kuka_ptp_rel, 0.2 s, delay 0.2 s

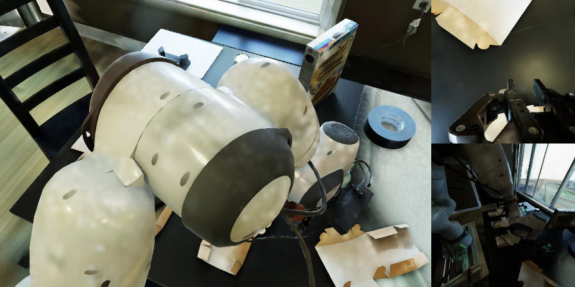R joints -24 25 -12 -131 0 149 -98, 390 -307 98, -15 0 -99, -89 44 13, 33. Camera 0 -175 955, 56 14 -81, 24 -97 0

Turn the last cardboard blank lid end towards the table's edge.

PTP_REL {A1 -4.68, A2 1.11, A3 -0.33, A4 1.29, A5 -6.76, A6 1.46, A7 -16.42}
GRIP(33.7)
